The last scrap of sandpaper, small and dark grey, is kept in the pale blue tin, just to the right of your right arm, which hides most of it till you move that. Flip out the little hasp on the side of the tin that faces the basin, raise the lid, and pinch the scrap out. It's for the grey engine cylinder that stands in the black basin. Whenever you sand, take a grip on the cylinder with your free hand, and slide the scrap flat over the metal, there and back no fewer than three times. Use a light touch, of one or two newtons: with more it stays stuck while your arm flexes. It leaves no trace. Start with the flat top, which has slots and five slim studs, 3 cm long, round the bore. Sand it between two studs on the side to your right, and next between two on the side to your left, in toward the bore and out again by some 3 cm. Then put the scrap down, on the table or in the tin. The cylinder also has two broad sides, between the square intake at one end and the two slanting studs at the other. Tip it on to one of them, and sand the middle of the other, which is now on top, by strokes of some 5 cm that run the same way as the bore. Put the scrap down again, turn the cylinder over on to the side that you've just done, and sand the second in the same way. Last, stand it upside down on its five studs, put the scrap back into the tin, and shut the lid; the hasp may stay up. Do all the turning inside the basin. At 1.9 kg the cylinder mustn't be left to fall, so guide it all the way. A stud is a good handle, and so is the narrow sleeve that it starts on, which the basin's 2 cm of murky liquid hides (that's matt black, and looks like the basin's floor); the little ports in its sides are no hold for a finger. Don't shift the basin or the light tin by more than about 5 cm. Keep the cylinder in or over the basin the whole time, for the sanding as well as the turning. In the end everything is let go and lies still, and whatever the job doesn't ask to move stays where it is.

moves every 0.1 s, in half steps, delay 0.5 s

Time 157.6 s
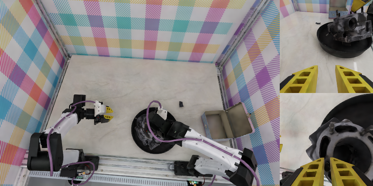C561 R515711317467582548587545482007 L469717334591540513513502401026

R491492506503500506494
R491492506503500506494
R491492506503500506494
R489498506
R485504505503500504494
R489512504500500502494
R490520502
R492522502
R496526501500500498494
R500532498
R503538495497500494494
R503542493495500493494
R505544493495500493494
R507546493495500493494
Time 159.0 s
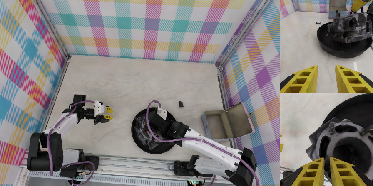C561 R514711317467581548587546483007 L469717334591540513513502401026

R507542493495500493494
R507542493495500493494
R507542493495500493494
R507540493495500495494
R507540493495500495494
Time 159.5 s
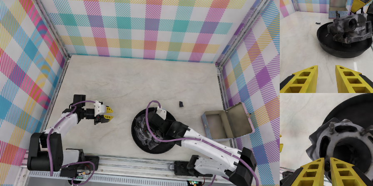C561 R514711317467582547587546483007 L469717334591540513513502401026

R507540493495500495494
R507536493497500494494
R505524495
R502514498
R504512497
R506512497
R507512495
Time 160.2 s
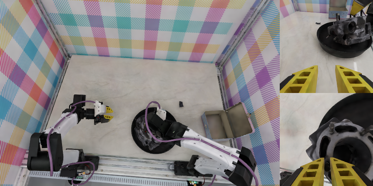C561 R515714317468583546588544482007 L469717334591540513513502401026

R507512497
R507512497
R507512497
R507512497497502494494
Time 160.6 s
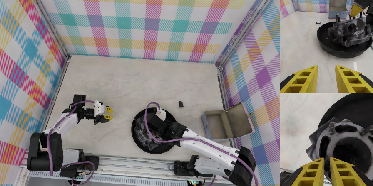C561 R514715317467582547588545483007 L469717334591540513513502401026

R507512497497500494494
R507512497497500494494
R490510482490490502494
R472508469485478509494
R485510476478478521494
R501512485469478530494
R519510492461482540494
R529508494459482541494
R527504491463480540494
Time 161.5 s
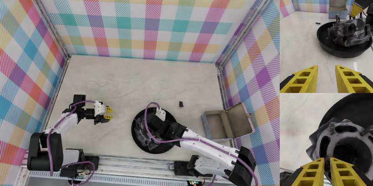C561 R514715317467582547588545483007 L469717334591540513513502401026

R526504489461480542494
R526504485461478542494
R526504485462478544494
R521506484460478546494
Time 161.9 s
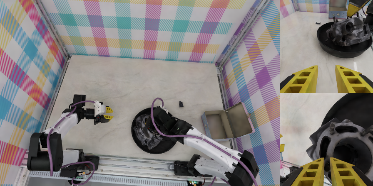C561 R516715320454580540581556481007 L469717334591540513513502401026

R517508480459478549494
R514512477457478551494
R513514475455478554494
R513518475455480554494
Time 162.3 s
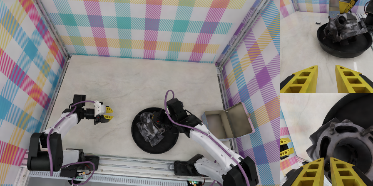C561 R523715326441574532569567473007 L469717334591540513513502401026

R515520473453480554494
R514524469451482550494
R518526466446484549494
R516528468449490541494
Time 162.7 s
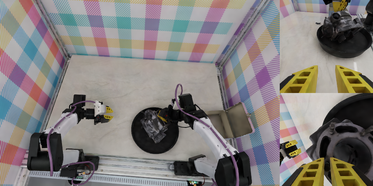C561 R530716331429566524557575465007 L469717334591540513513502401026

R514528469453494532494
R512526469458496523494
R510524467461496518494
R510524469462498515494
